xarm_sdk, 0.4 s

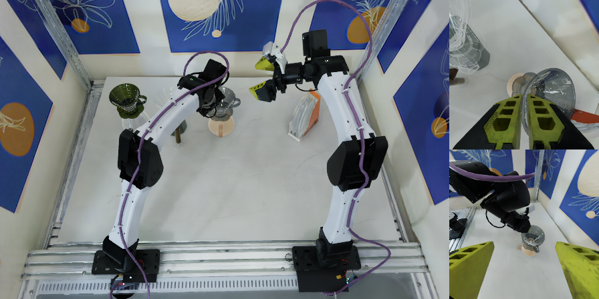R 452 -96 328, 23 90 -38, 97 -24 0, 92. L 497 48 166, 54 -4 -84, 52 -77 37, 5. Camera -170 3 967, 51 -1 -86, -2 -100 -1
right.set_servo_cartesian([452.1, -96.1, 328.3, -179.5, -67.9, 75.4])
right.set_gripper_position(843)
left.set_servo_cartesian([497.3, 47.6, 166.2, 156.4, -23.5, 43.6])
left.set_gripper_position(50)

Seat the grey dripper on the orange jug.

right.set_servo_cartesian([452.0, -96.0, 328.5, -179.7, -68.0, 75.6])
right.set_gripper_position(850)
left.set_servo_cartesian([498.6, 44.8, 155.1, 155.7, -23.5, 43.0])
left.set_gripper_position(0)
